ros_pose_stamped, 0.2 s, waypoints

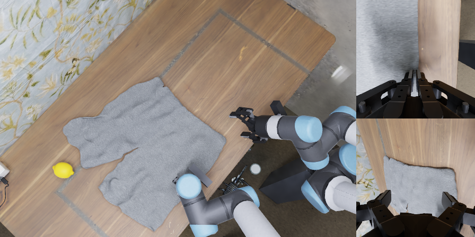R 383 -96 190, 63 20 -75, -77 14 -62, 85. L 381 189 28, 0 0 -100, -100 9 0, 5. Camera 338 292 1412, 17 -22 -96, -77 -63 0
right_pose: {position: {x: 0.3835, y: -0.0964, z: 0.1904}, orientation: {x: -0.639, y: 0.682, z: -0.153, w: 0.320}}
right_gripper: {position: 0.0847}
left_pose: {position: {x: 0.3806, y: 0.1886, z: 0.0278}, orientation: {x: -0.675, y: 0.738, z: -0.002, w: 0.001}}
left_gripper: {position: 0.0052}

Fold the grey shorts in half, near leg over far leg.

right_pose: {position: {x: 0.3835, y: -0.0964, z: 0.1905}, orientation: {x: -0.639, y: 0.682, z: -0.153, w: 0.320}}
right_gripper: {position: 0.0848}
left_pose: {position: {x: 0.3834, y: 0.1884, z: 0.0437}, orientation: {x: -0.674, y: 0.737, z: 0.035, w: -0.025}}
left_gripper: {position: 0.0001}
